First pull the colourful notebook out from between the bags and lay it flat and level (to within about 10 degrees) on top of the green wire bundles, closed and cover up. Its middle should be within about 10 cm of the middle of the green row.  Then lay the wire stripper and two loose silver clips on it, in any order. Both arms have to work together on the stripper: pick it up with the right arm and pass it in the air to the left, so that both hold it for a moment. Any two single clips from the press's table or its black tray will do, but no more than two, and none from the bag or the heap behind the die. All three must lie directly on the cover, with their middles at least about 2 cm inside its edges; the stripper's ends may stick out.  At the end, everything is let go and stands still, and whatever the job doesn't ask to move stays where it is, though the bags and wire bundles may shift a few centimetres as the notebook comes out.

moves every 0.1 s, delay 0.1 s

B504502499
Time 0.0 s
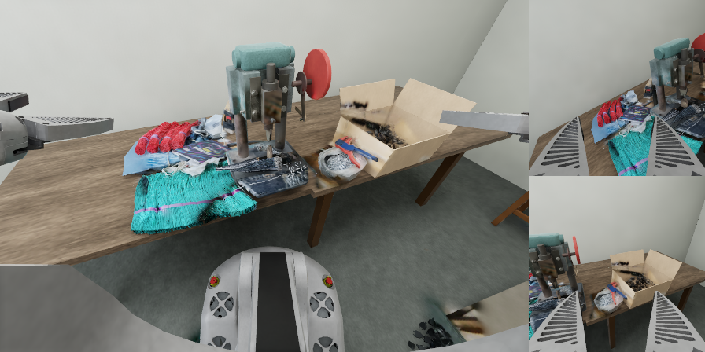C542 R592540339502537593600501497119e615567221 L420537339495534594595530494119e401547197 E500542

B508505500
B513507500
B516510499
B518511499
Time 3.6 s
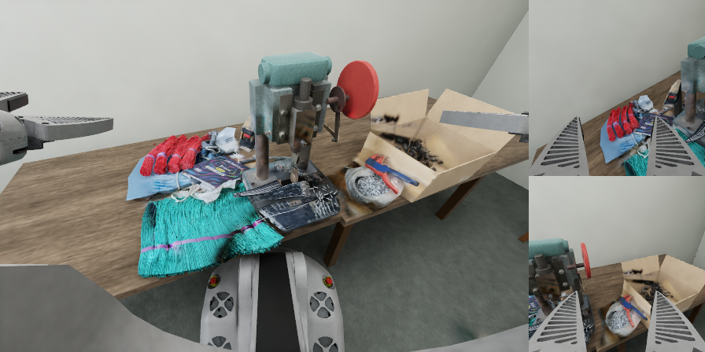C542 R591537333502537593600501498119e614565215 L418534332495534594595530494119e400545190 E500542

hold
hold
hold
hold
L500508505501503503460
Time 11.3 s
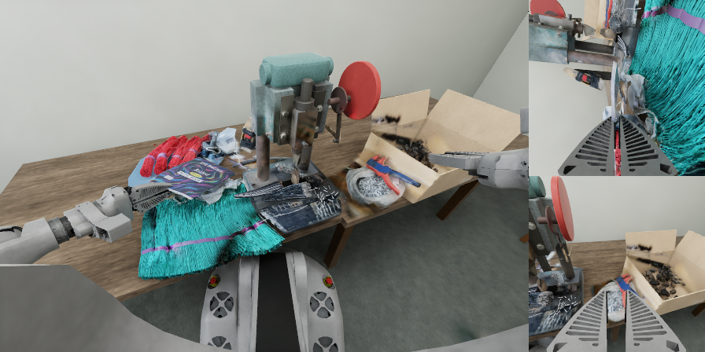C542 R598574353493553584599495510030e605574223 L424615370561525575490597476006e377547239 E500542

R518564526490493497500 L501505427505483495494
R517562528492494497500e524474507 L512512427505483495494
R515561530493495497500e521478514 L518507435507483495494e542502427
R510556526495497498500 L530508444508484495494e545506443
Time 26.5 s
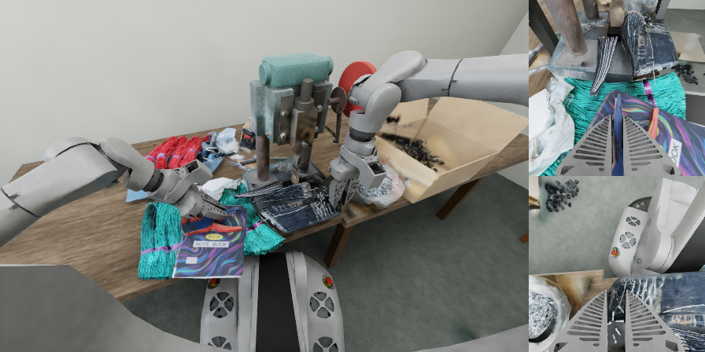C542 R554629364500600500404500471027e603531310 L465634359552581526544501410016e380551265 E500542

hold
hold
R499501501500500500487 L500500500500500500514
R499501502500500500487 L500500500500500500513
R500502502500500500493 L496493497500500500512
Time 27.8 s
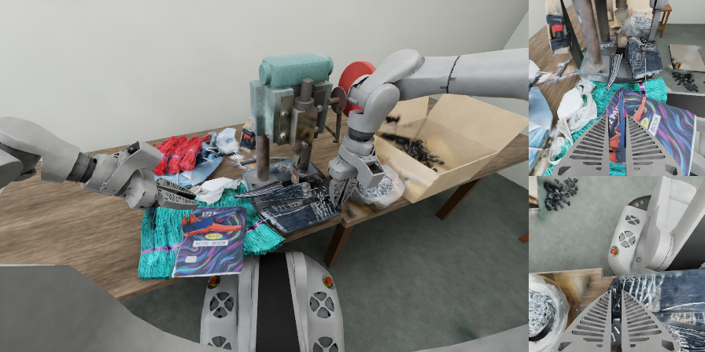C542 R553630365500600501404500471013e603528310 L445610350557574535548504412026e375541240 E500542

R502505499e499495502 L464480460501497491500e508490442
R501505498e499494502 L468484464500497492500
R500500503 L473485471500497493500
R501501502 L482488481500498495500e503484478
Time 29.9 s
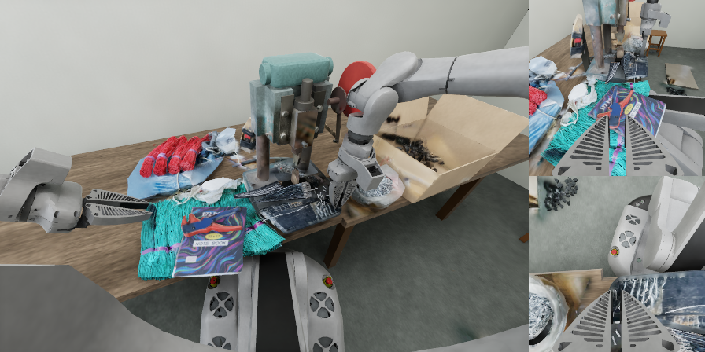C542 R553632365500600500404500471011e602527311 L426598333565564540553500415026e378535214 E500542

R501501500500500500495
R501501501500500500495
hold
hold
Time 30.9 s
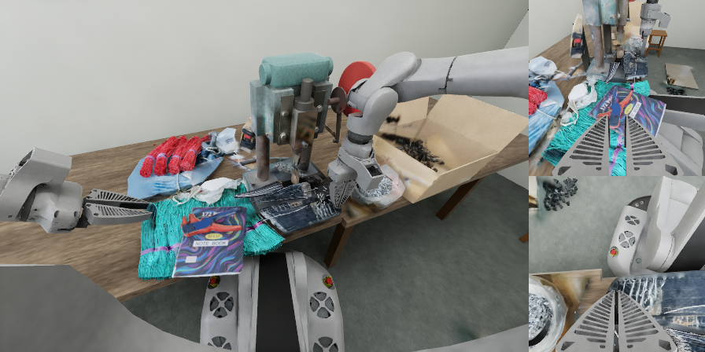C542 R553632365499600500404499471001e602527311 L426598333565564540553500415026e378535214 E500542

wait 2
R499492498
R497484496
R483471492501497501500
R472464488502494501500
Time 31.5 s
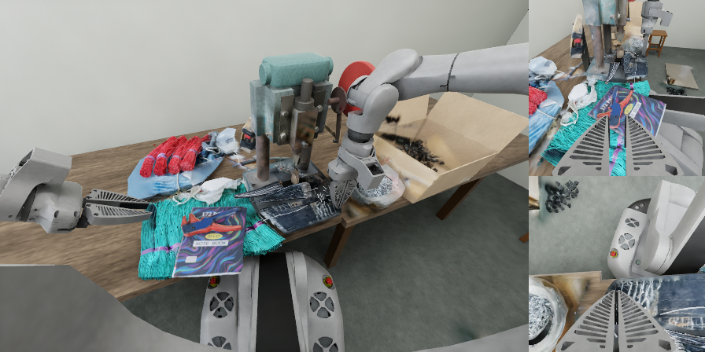C542 R552629362500600499405500470001e602525311 L426598333565564540553500415026e378535214 E500542

R455474483503486502500
R444488481503480502500
R437496478503478503500
R435499476502477503500
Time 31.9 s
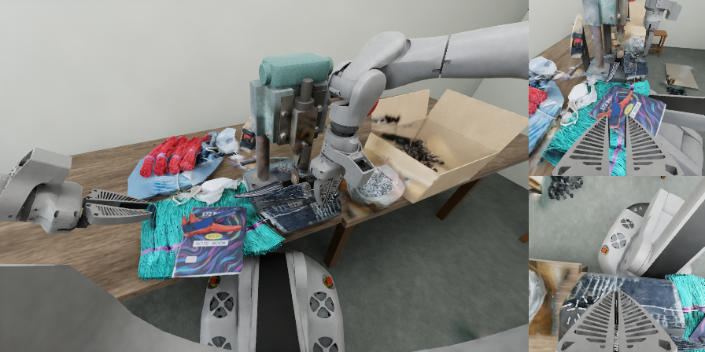C542 R538621357498600502411499455002e600521313 L426598333565564540553500415026e378535214 E500542

R435501474502477503500
R435501473502476503500
R436501471502476503500
R436501471502476502500
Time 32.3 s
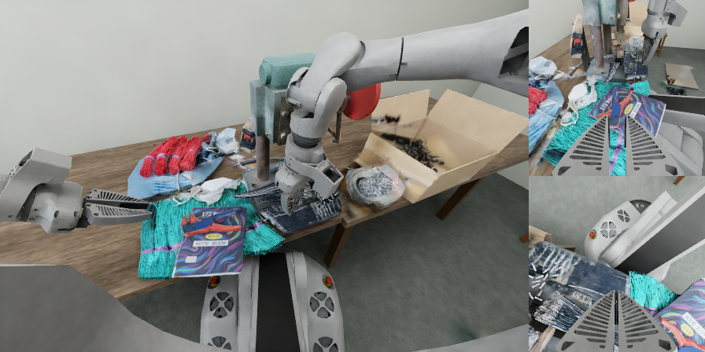C542 R509621347492600505431498428002e586523321 L426598333565564540553500415026e378535214 E500542

R436501471502476502500
R435501472502476503500
R439505472501478503500
R442510472501479502500e450506503
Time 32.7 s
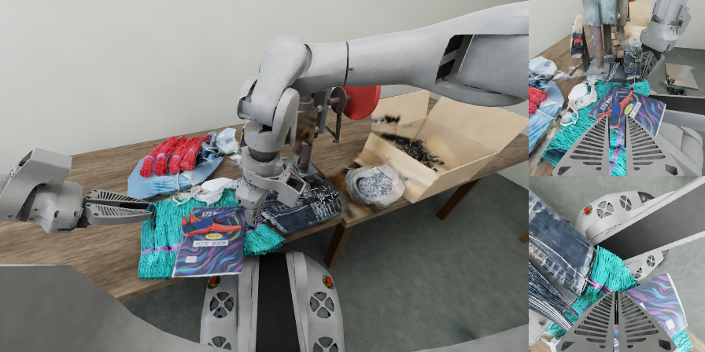C542 R485621338487599505457499410002e569527325 L426598333565564540553500415026e378535214 E500542

R458521478501484501500e462507500
R473529486501489500500
R487526492500495500500
R496520492e496501499
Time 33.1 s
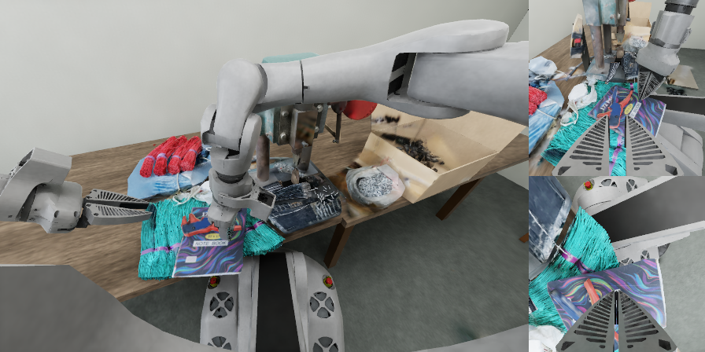C542 R470628333484599505474501403002e555531325 L426598333565564540553500415026e378535214 E500542

R500510496e500493502
R496499503
R497497502
R499498501
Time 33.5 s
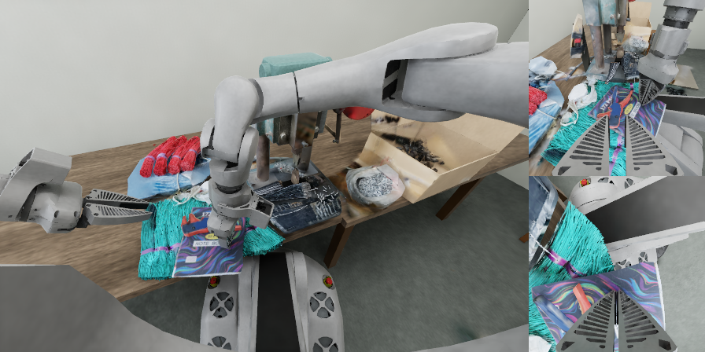C542 R469634330485599503476499403002e554531325 L426598333565564540553500415026e378535214 E500542

R499498502
R499498501
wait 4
R500500500500500500523
R500500500500500500523
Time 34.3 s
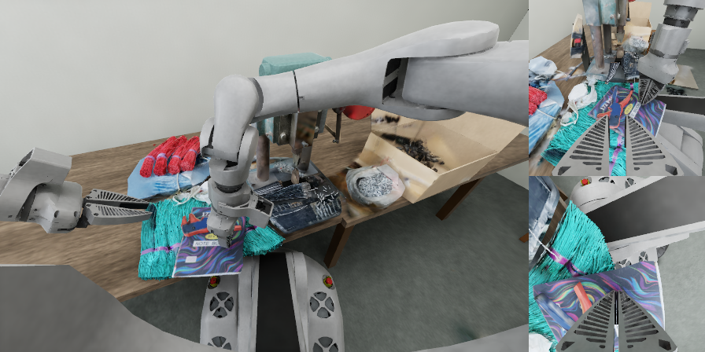C542 R469633330485599504476500403006e554531325 L426598333565564540553500415026e378535214 E500542

R500500500500500500514
hold
hold
hold
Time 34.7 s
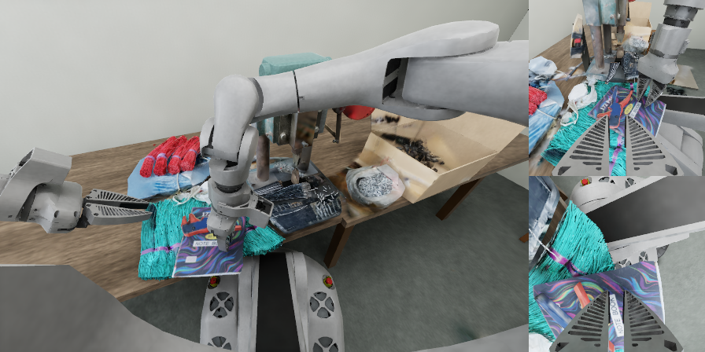C542 R469633330485599504476500403022e554530325 L426598333565564540553500415026e378535214 E500542

hold
R500491500
R500482500
R507466505500502500500
R517456510500503499500e515454506
R537467522500507498500e529457504
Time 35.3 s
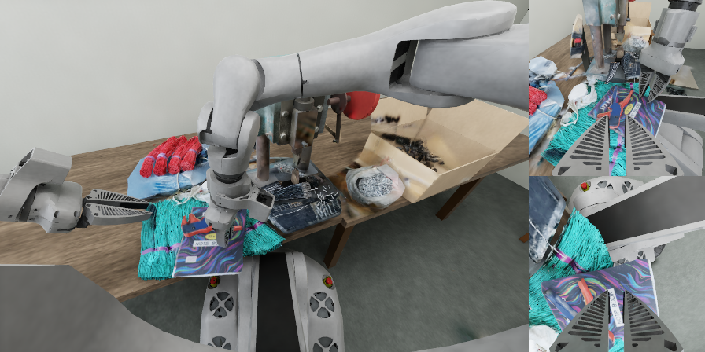C542 R471625330485599503475499403022e556525326 L426598333565564540553500415026e378535214 E500542

R551482531500510498500
R560494532499512497500
R563499530498513497500
R564501529498513497500
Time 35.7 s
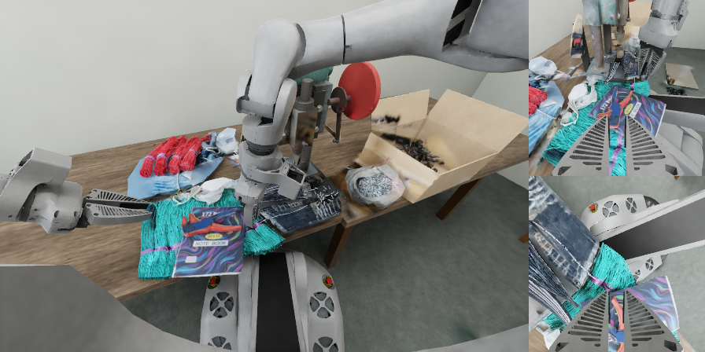C542 R487618339488599504464499407022e568515326 L426598333565564540553500415026e378535214 E500542

R564502529498512497500e537488490
R565502529498512496500e533486489
R561497533499513497500
R563499532499513497500
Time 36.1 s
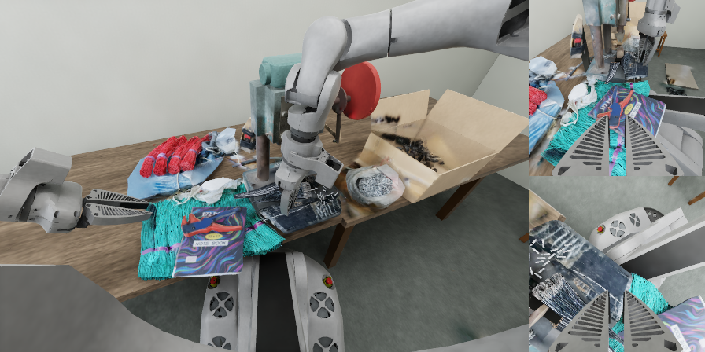C542 R514619352493600503447499415022e584512322 L426598333565564540553500415026e378535214 E500542

R565501529498513496500
R562505526498512497500e517496491
R559509525497511497500e513496493
R541513525499508498500
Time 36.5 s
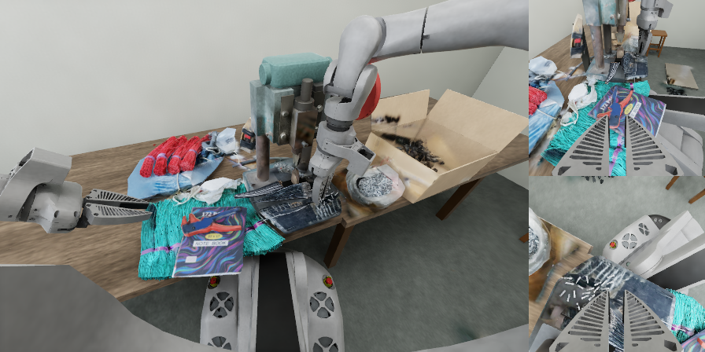C542 R539621363498600501434499425022e592512318 L426598333565564540553500415026e378535214 E500542

R528521519500505499500
R516524507
R509520503e497498501
R504512500e497493502
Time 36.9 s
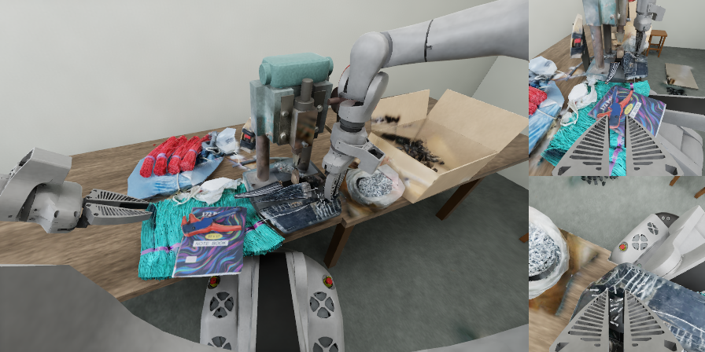C542 R549628370500600501429500429022e594514318 L426598333565564540553500415026e378535214 E500542

R498499505
R497497502
hold
hold
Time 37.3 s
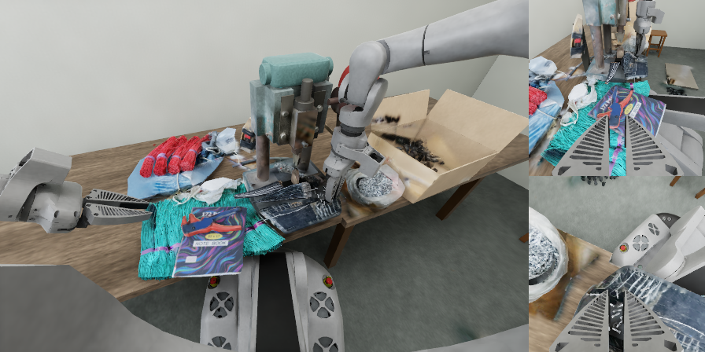C542 R550629370500600501429501429022e593513318 L426598333565564540553500415026e378535214 E500542

hold
R499500499499500500492
R499501500499500500492
R500502500500500500495
R502502499e497489501
R501502499e496487502
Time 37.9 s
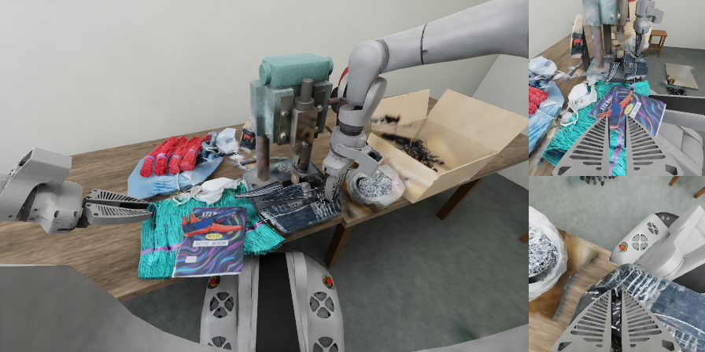C542 R550630370500600500429500430014e592512318 L426598333565564540553500415026e378535214 E500542

R496497504
R496499502
R502503499
R503504499e495491502
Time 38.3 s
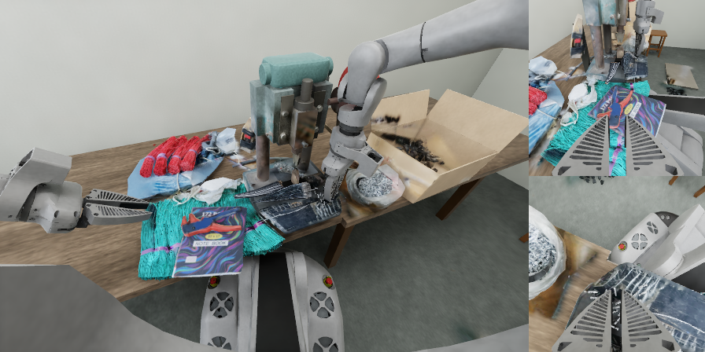C542 R549629371499600501429500429014e592510318 L426598333565564540553500415026e378535214 E500542

R503503499e494489502
R499499502
R499499502
R500502500
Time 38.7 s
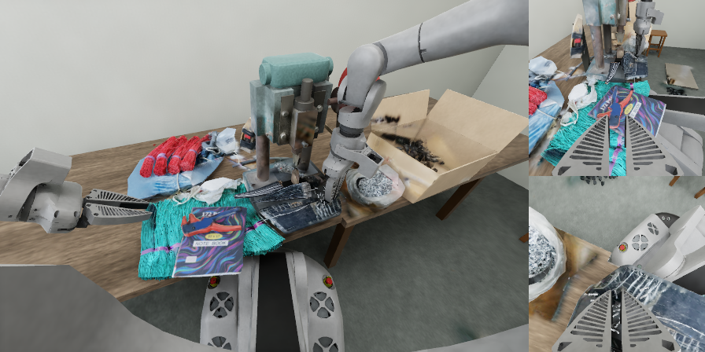C542 R549630370500600500429500429014e591508319 L426598333565564540553500415026e378535214 E500542

hold
R500502501e495493502
R501503500e495493502
R499500503
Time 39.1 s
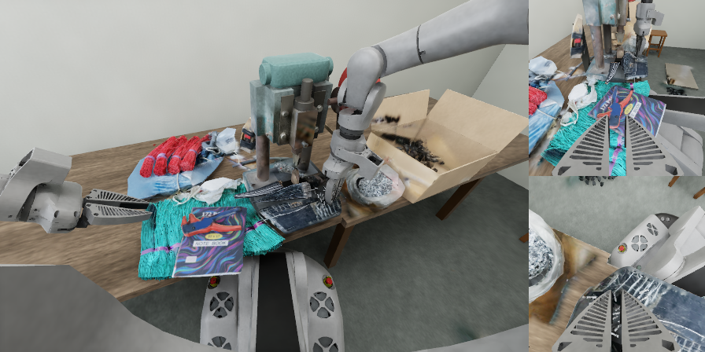C542 R550631370500600500429500429014e591507319 L426598333565564540553500415026e378535214 E500542

R500501502
R501502500
R501502500
R502502500
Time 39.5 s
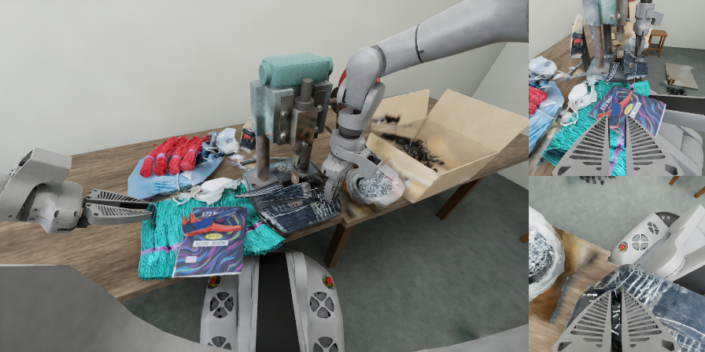C542 R549631370499600500429500429014e590506319 L426598333565564540553500415026e378535214 E500542

R502502500
R502502499
R501502499
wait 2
R500501500499500500495
R500502500499500500495
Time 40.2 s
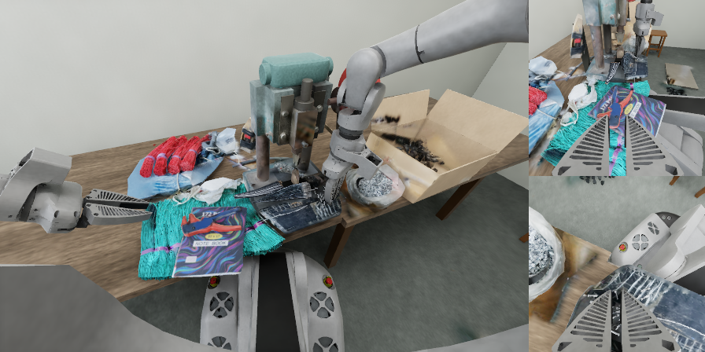C542 R549632370499600500429500429012e590506319 L426598333565564540553500415026e378535214 E500542

R502502500500500499495
R503502498500500499495
R501501498
hold
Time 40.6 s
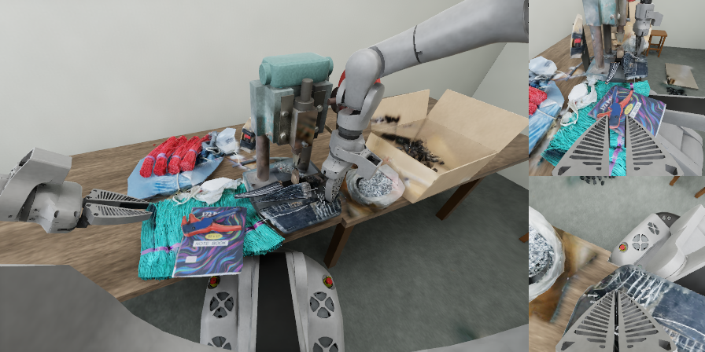C542 R549632371500600500429500429001e590506319 L426598333565564540553500415026e378535214 E500542

hold
hold
R500501499500500500508
hold
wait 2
